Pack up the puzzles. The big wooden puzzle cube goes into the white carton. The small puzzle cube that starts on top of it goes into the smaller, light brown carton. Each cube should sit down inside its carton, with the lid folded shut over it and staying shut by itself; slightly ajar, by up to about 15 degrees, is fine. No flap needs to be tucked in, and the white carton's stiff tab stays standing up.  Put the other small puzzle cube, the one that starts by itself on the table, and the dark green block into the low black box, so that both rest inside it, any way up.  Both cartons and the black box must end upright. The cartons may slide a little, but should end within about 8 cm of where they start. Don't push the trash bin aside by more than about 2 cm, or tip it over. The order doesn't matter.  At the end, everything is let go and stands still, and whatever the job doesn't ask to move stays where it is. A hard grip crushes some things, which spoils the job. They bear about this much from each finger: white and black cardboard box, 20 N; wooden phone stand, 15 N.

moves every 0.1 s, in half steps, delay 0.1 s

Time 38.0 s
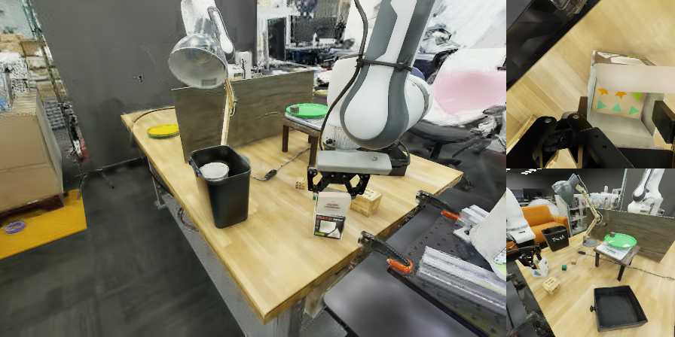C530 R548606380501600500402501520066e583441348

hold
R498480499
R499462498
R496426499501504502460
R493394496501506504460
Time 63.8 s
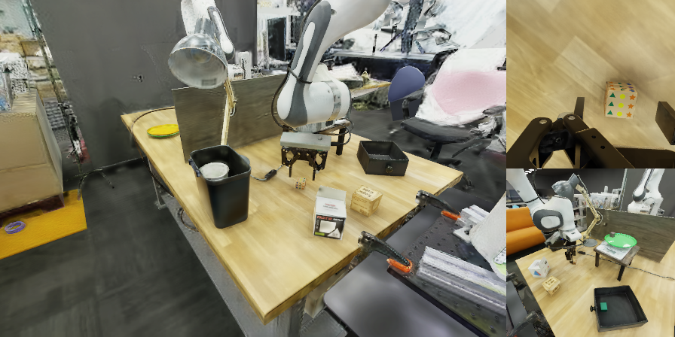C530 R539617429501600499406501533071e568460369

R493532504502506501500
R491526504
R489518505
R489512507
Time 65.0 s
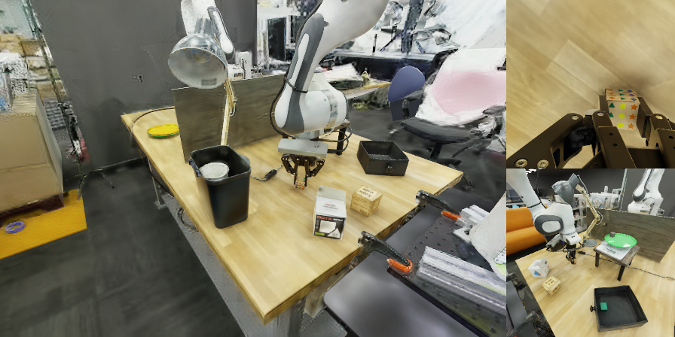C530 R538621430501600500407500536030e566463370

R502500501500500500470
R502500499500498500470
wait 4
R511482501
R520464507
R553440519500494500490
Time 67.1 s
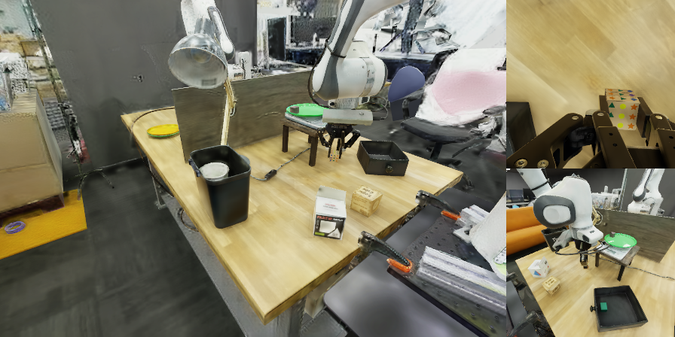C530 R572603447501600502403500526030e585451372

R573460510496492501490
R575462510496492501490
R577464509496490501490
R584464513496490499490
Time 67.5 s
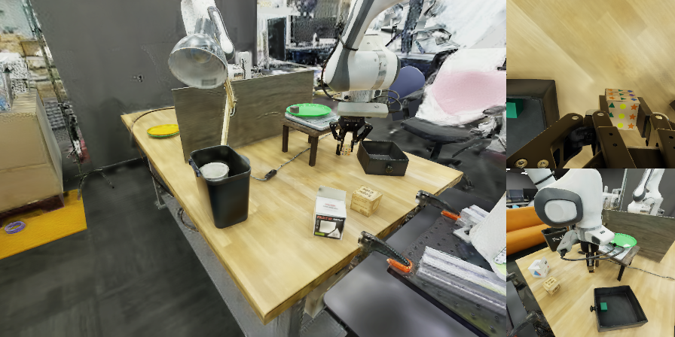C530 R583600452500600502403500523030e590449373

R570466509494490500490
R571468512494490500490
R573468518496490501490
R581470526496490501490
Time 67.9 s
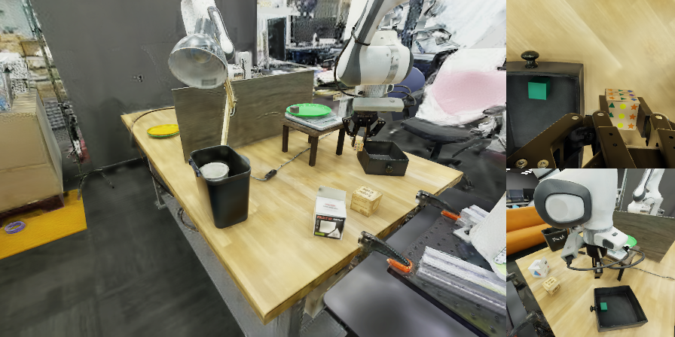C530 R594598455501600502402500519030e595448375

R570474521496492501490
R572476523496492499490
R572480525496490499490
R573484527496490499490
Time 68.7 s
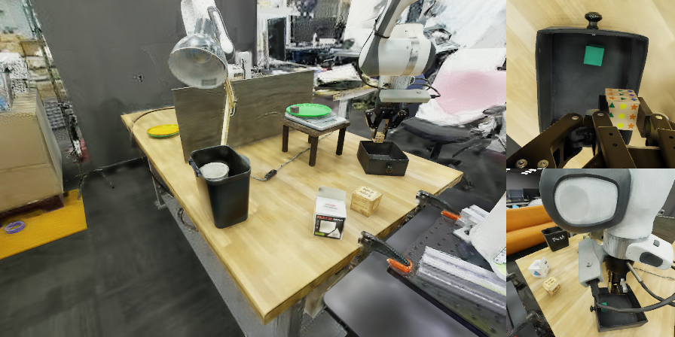C530 R615595463500600502401500513030e602449379

R530510513496494499490
R521510511496496499490
R513506509
R508506508
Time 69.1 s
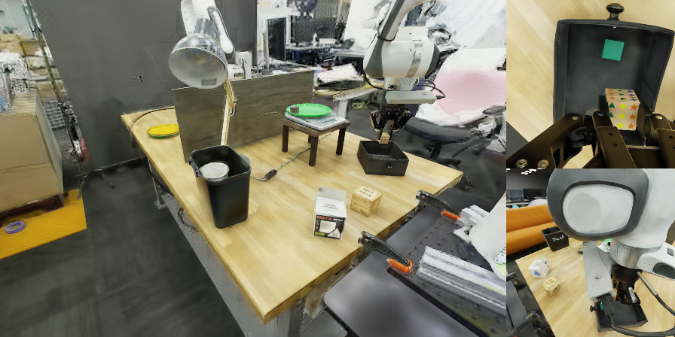C530 R620597464501600502401501511030e603450381

R508508506
R508512506
R508514506
R505510505
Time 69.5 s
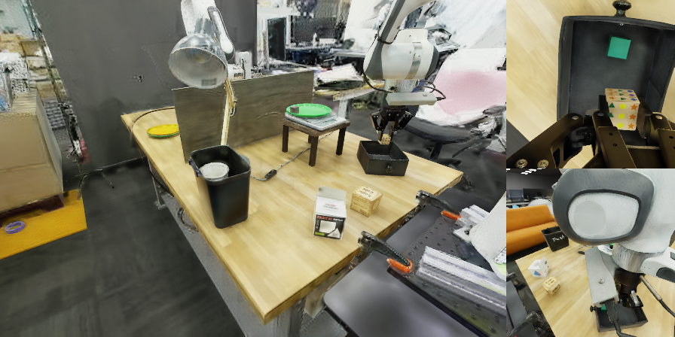C530 R621599465501600501401501511030e604452382

R501504504
R499500504
R497496503
R497496503
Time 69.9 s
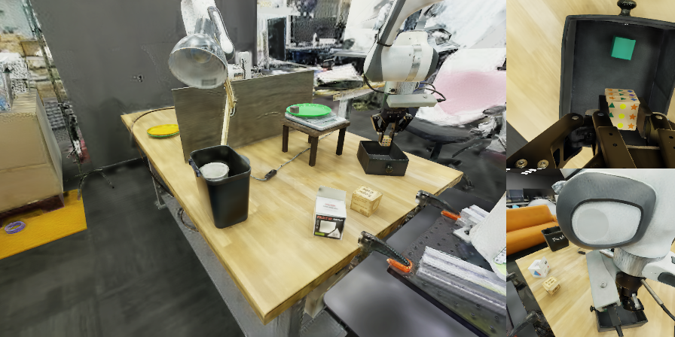C530 R622600465502600501401501511030e604453384

R497496503
R496496501
R498498501
hold
hold
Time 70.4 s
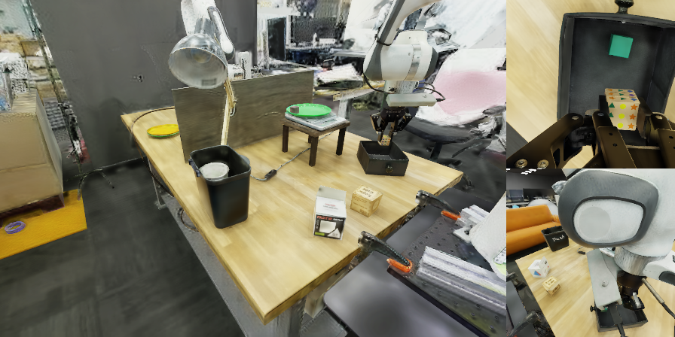C530 R621599465501600501401501511030e604453384

hold
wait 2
R500516500
R500534500
R500562500
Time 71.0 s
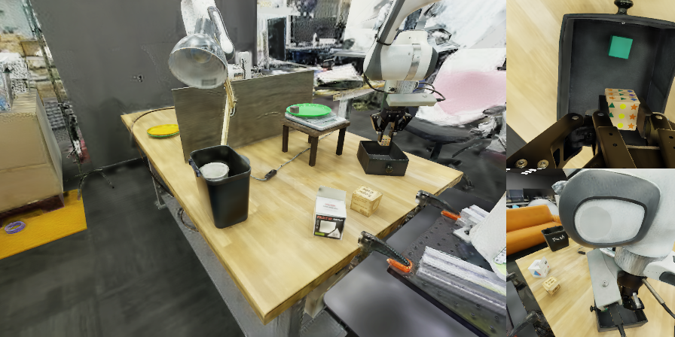C530 R621600465500600500401500511030e604454385

R501586504
R504572507
R504568509
R503560512
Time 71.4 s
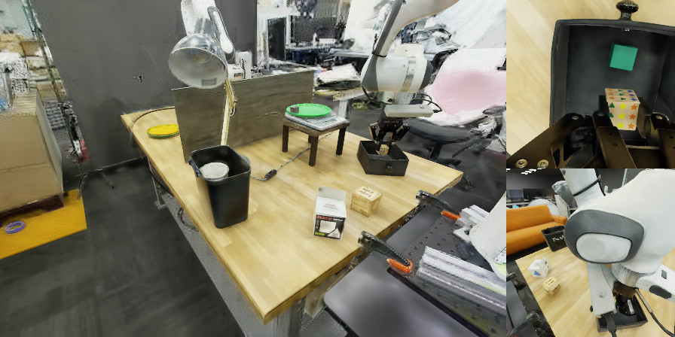C530 R621611464500600498401500511030e603459390

R501548512
R501540512
R501526512
R501514510
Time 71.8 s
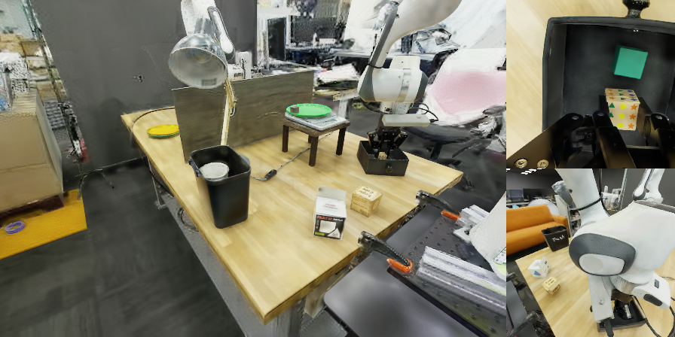C530 R621617464500600498401500511030e603463393

R501506510
R500500508
R500500508504498499514
R500500506504498499513
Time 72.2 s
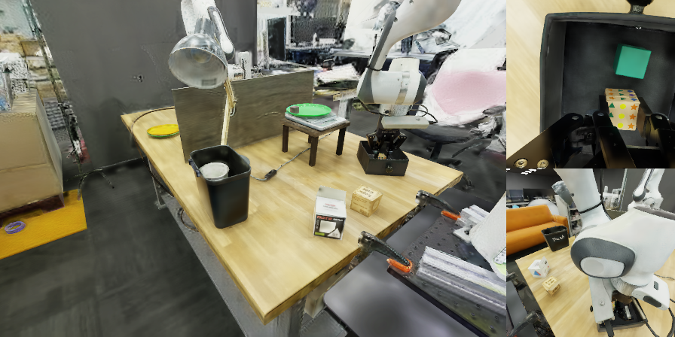C530 R621618465500600498401500511030e603464394

R499500504504498499513
R501500502502500499506
hold
hold
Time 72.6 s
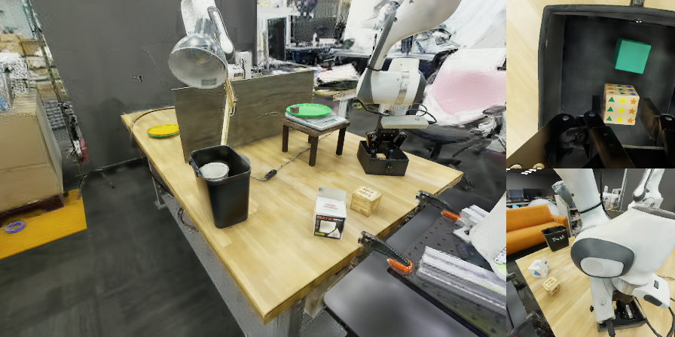C530 R621618466500600500401500510043e603464394

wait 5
R499488498
R499476498
R499448498
R499420498
R498384494
R496360486
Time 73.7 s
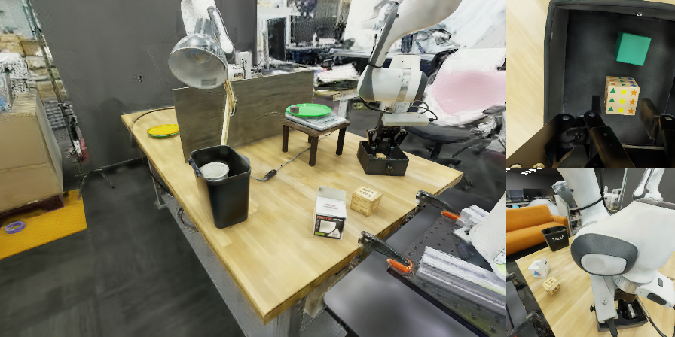C530 R622612468500600502400500510043e604460391

R493350481
R492352475
R493374473496504499521
R494396470496504499521
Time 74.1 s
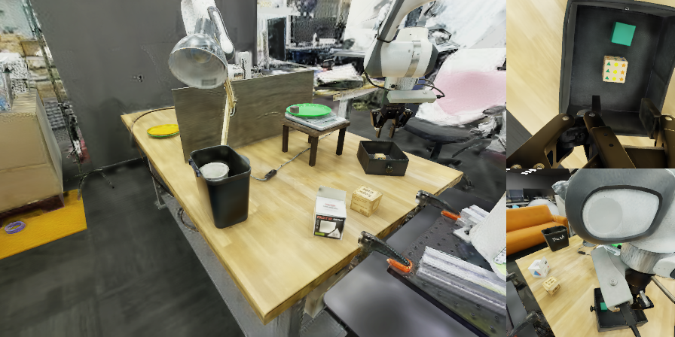C530 R622592469500600502400500509046e605451382

R495428472494504500518
R497452474494504500508
R498472478493504498500
R501482479495504497500
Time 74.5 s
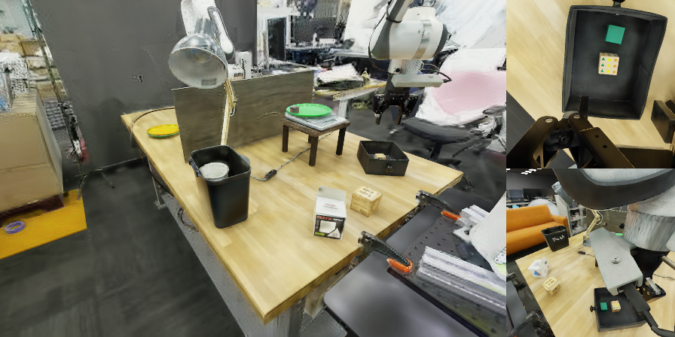C530 R621584468499600502400498509064e606446376

R499488482495504495500
R500488484495504497500
R498486486495504497500
R501486487495504497500
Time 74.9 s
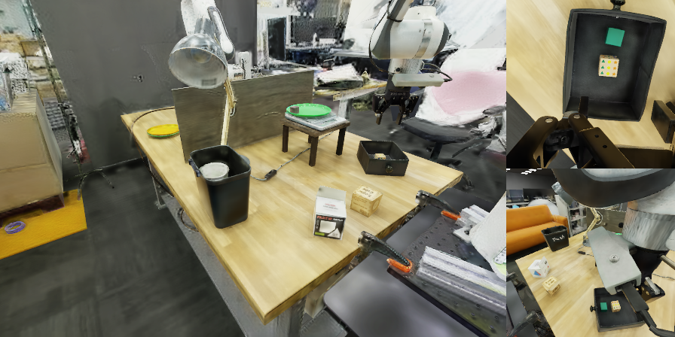C530 R621584467499600501400499509064e606445375

R499486488
R498490492
R498494494
hold
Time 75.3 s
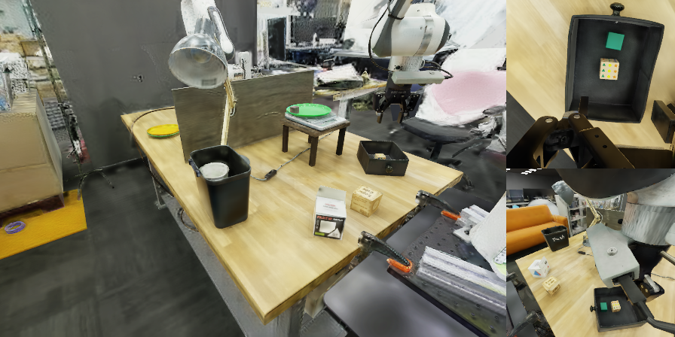C530 R621582465500600500401500511064e606445374

hold
hold
hold
hold
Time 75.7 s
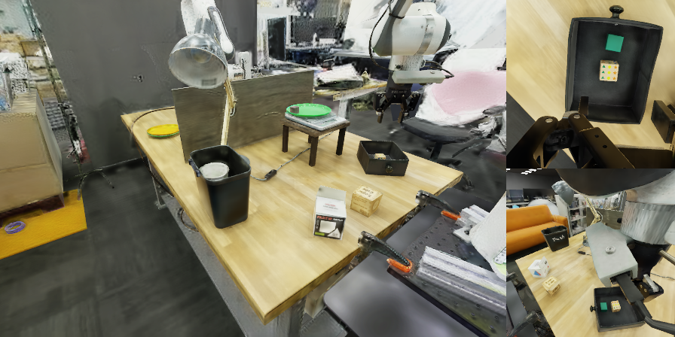C530 R621582465500600500401500511064e606444373

hold
hold
hold
hold
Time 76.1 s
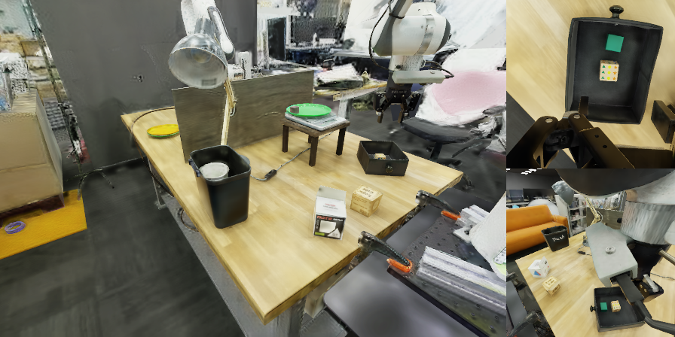C530 R621582465500600500401500511064e606444373

hold
hold
hold
hold
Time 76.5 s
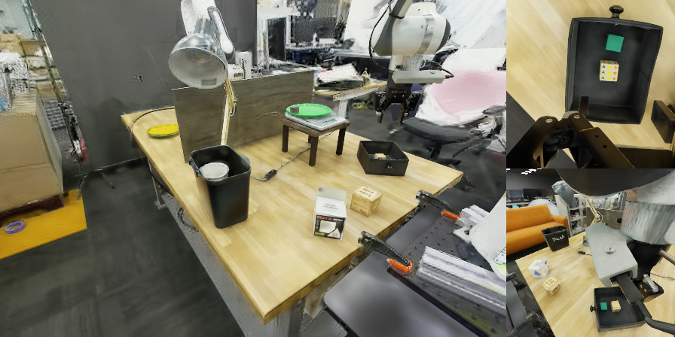C530 R621582465500600500401500511064e606444373

hold
hold
hold
hold
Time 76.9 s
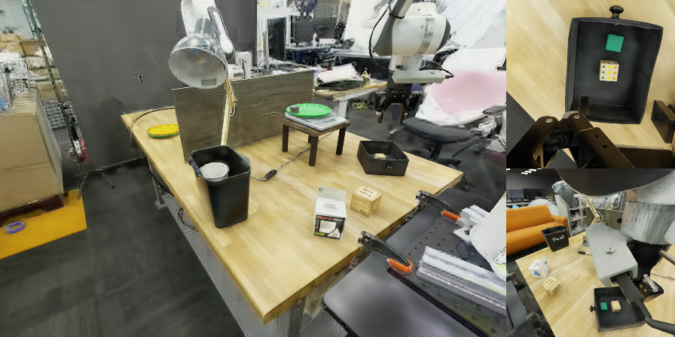C530 R621582465500600500401500511064e606444373

done
